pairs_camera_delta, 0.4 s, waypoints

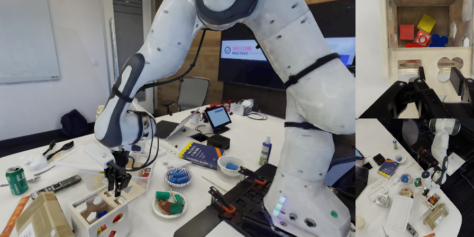R -231 262 700, -17 97 18, -76 -25 60, 40. Camera 635, 3 -94 -33

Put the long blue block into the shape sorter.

position x=+157 y=-64 z=+80 rotation rx=+1.0 ry=+19.3 rz=+3.6 grip=+9
